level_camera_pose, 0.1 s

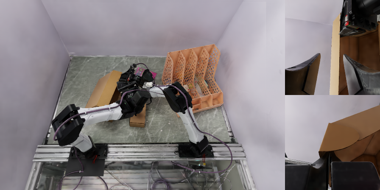R -130 753 581, -95 -19 25, -18 98 3, 2. L -90 714 493, -30 16 94, 32 95 -6, 49. Camera 943, 3 85 52, 100 -4 0
R467688395405481525482598503002 L478679373470516594532595494049

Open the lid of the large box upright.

R468688395405481525482598503015 L478679373471516594532595493049
